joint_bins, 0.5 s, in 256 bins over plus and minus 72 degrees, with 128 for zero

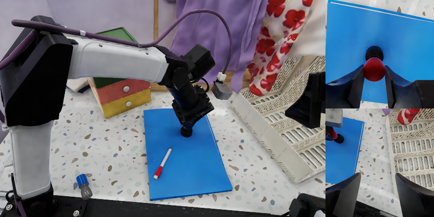R joints -11 38 57 -57 -25 -18, 196 -275 258, 77 29 -57, 34 -94 0, 64. L joints -51 113 86 -36 7 17, 275 -51 81, 18 -43 -89, -93 -36 -1, 35. Camera -111 8 568, 66 4 -75, 8 -100 2

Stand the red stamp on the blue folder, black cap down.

128 128 128 128 128 128 188 128 128 128 128 129 128 165
